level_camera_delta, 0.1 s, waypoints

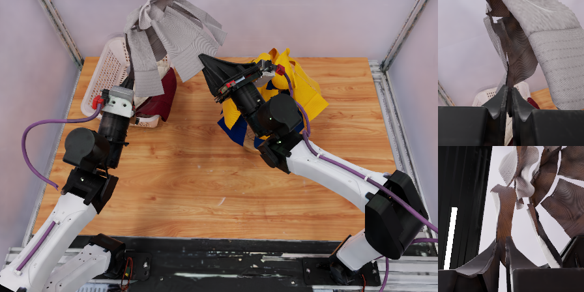R -39 507 494, -54 -43 72, -45 87 19, 7. L -216 575 495, 22 -31 93, 95 30 -13, 4. Camera 962, -2 87 50, 100 2 0

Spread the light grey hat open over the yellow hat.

R500500500499500500494 L500503500498500501496
